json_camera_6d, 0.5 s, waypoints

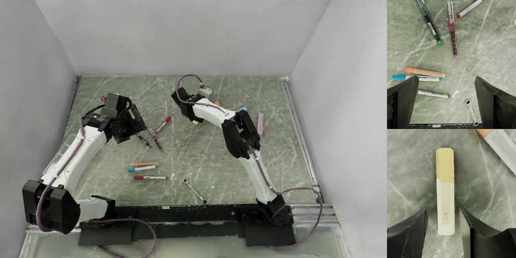R 24 -71 1133, 32 -16 93, 87 44 -22, 41. L -223 10 908, 8 -3 100, 88 -47 -8, 73. Camera 968, 3 -52 -85
{"right": {"position": [0.024, -0.071, 1.133], "rotation": [0.379, -0.883, -0.278, 0.869, 0.443, -0.222], "gripper": 0.041}, "left": {"position": [-0.223, 0.010, 0.908], "rotation": [-0.471, -0.882, 0.006, 0.879, -0.469, -0.085], "gripper": 0.073}}

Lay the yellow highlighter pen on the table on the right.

{"right": {"position": [0.023, -0.056, 1.148], "rotation": [0.363, -0.893, -0.267, 0.877, 0.424, -0.225], "gripper": 0.000}, "left": {"position": [-0.231, 0.010, 0.905], "rotation": [-0.475, -0.880, 0.018, 0.877, -0.475, -0.075], "gripper": 0.072}}
